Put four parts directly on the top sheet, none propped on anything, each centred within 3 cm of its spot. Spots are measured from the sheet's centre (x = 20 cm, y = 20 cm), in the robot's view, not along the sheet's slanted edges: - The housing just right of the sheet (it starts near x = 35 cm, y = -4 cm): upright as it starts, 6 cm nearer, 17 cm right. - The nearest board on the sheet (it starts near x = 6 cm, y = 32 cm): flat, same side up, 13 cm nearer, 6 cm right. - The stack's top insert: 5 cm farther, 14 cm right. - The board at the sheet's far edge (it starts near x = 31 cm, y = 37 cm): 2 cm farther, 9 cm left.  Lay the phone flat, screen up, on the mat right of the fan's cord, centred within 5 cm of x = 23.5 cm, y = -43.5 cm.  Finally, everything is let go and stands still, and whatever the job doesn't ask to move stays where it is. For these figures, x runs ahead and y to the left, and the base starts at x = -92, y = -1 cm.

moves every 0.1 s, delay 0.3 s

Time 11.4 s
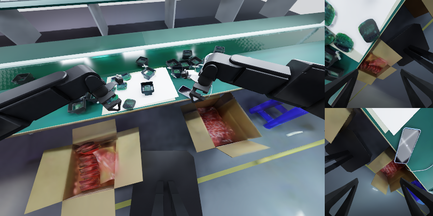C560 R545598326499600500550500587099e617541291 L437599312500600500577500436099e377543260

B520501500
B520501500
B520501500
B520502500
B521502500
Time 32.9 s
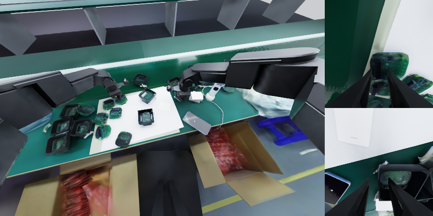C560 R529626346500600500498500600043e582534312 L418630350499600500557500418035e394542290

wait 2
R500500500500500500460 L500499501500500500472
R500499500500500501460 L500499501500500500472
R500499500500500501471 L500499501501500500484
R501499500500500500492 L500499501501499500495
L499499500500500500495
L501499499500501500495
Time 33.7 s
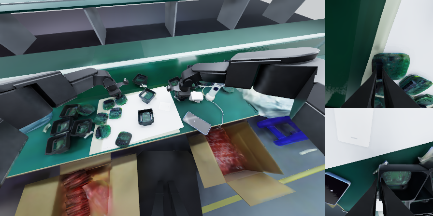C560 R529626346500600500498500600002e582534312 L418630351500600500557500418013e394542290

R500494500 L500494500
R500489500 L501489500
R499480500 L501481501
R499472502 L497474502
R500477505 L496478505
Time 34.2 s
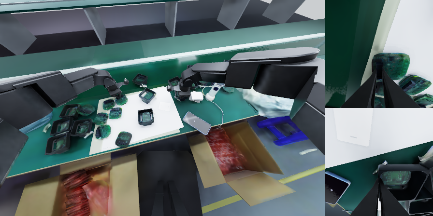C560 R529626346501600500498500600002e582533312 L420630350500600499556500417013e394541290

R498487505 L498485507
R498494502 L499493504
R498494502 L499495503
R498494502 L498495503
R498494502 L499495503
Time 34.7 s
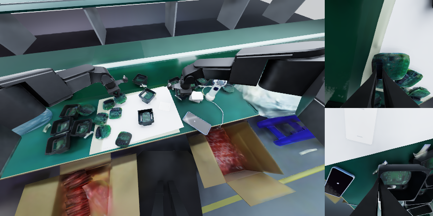C560 R530621346501600500497501600002e584531312 L419624350500600499557500418013e392539289

R499495503 L498495503
R500496503 L498496503
R500497502 L498498501
hold
hold
hold
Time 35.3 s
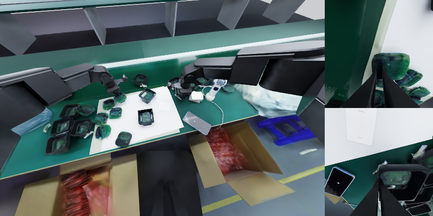C560 R529619346500600500497500600002e584530312 L419623351500600500557500418013e391539289

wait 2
R493499486 L506500495
R488499473 L513499490
R482500462 L517500486
R481502459498498501499 L519502483
R481504456497498501499 L519505481
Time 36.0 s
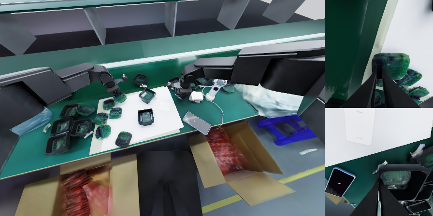C560 R528618343501600502500498600002e585530311 L420622350499600501558502419013e391538288

R483505456497498501499 L518508479
R483504457498498501499e504518494 L518508479
R483503457498498501499e502518495 L518506479
R482504457498498501499 L518506479
R483503458498497501499 L518507479
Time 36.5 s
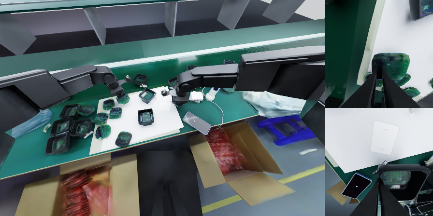C560 R521617327501600502500498600002e588533310 L428620345499600502558503418013e389539286

R482503458498497501499 L518508479
R482504457498497501499 L517508480
R480507457498496501499e483511503 L516510480
R482509459498497500499e481509505 L514511482
R487510465498496499499 L513511483
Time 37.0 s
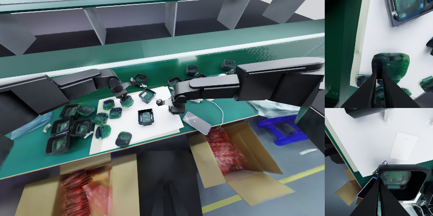C560 R514616311500600501501499600002e587539308 L435620339499600502557502418013e388540284

R489508472499497500499 L511511485
R493509479 L509510488
R496513483498497499499e487501504 L506515490e504502503
R497515489e487498505 L503518493e505503504
R500514495499498498499 L500518493497501502490
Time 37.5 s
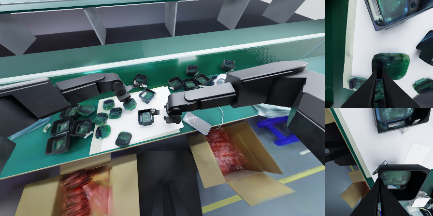C560 R508618300499600501500499600002e582542309 L440621335500600502558501418013e388542283

R499511500 L501512499
R501513500 L503513499
R501514497 L503514497
R500514496e492503501 L501515496
R499513495e492503501 L502515494
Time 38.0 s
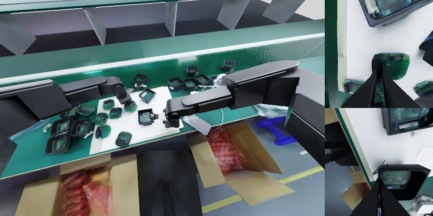C560 R508622298499600500499500600002e580542310 L440626334500600501558501419013e389543284

R500510495 L502514493
R499507497 L502513492
R500506496 L502512492
R500506496 L502512491
R499505496 L502512492
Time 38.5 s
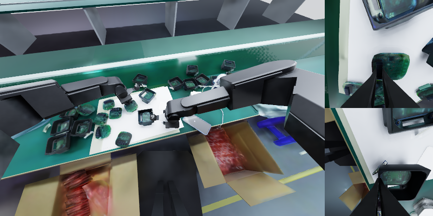C560 R508624298499600500499500600002e578543310 L440627335500600502558501419013e390544285

R500505496 L502509493
R499504497 L501504498
R500503497
R500503498
R500502498
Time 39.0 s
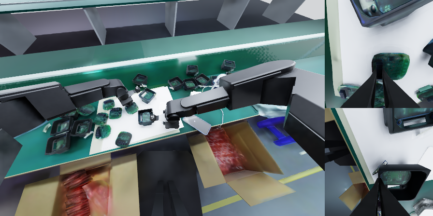C560 R508625298500600500498500600002e578543310 L440629333500600500558500418013e390545285

hold
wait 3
R500500500500500500540 L500500500500500500540
R500499500500500500540 L500499500500500500540
R500499500500500500540 L500499500500500500540
R500499500500500500540 L500499500500500499527
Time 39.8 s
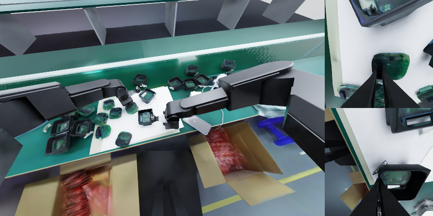C560 R508626297500600499498501600010e578543310 L440630333500600500558500418020e390545285

R503485501500500500540 L500480498500500499513
R507470501500500500540 L499460497500500500505
R514470503501504501526 L502456488502497499500
R519476510502508502512 L500457486505493498500
R521487506500509501500 L503468477503494498500
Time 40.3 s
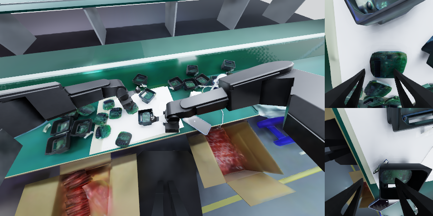C560 R509623295502600498497502600088e580542310 L441627329499600496557498418066e389544283

R522490506501509501500e522486495 L504480470502494498500
R523491507501510501500e523485494 L505491463501493498500
R529493507501510499500 L503497456499493498500e486495482
R522496504500507499500 L503496469499496498500e491492490
R522497502500507500500 L502494470500496499500
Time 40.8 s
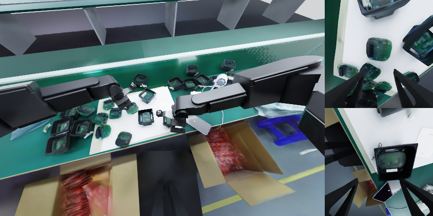C560 R518617298499600500513500599099e589538308 L440615320499600501570501428066e382539276

R524497503500509500500 L501494469501492500500
R531497504500511500500 L501496458500492499500
R522497504500507500500 L502499466499496499500
R520496502499507500500 L502497467499496499500
R522497503500509501500 L501496467500493500500
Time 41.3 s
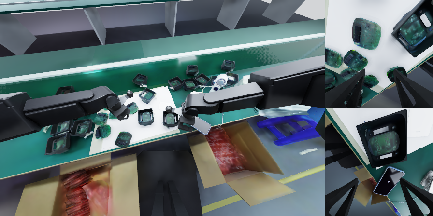C560 R530617301500600501527499596099e599535304 L441615305500600502580501440066e377539270

R528497504500511500500 L501497456499493499500
R521497503500508500500 L502498467499496499500
R515498502500507501500 L502497468499495499500
R516499502500509501500 L500497467500491499500e497502491
R522500502500511501500 L501499457498491499500
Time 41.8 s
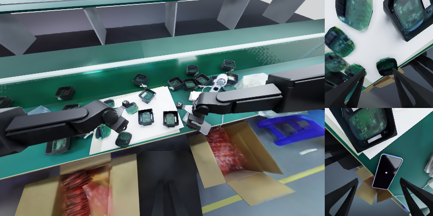C560 R540617302501600500540499592099e609533298 L441615289500600500586500449066e375541264

R515500502500508501500 L501498468498495499500
R514503502499510501500 L503501474499492498500
R513506502500511501500 L499502479500487500500
R516507503500511500500 L502504477498490499500
R511509503500507499500 L504505489500496498500
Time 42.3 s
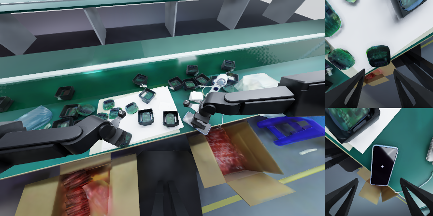C560 R546618303500600500552500586099e614532293 L441616277500600502594501465066e374544260

R505509504500503500500 L504507496
R502509503 L502507501
R502508502 L500507502
R501508502 L500508501
R500508502 L500507502
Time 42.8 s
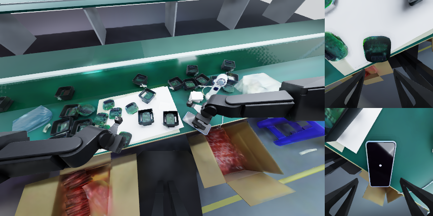C560 R550622303500600499559501580099e616535291 L441619271500600501596500473066e375548257

R500507502 L500507502
R501506501 L500505502
R501504500 L500503502e501505496
R501502501 Le500504496
L500500502
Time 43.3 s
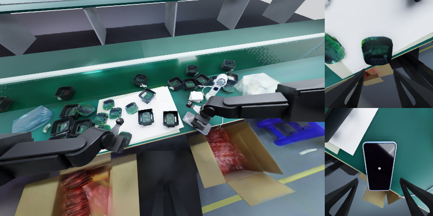C560 R550625303499600500560501580099e615536291 L441623270500600501596500473066e375550256

Re502504497 L500499503
Re502503497 L500499503
L500499503
R502498504
R502498504
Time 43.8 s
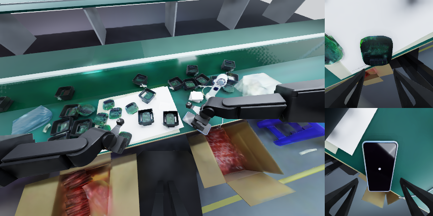C560 R550627303500600499559501581099e615537291 L441623270500600500596500474066e375551256

R500498502
R501498501
hold
hold
hold
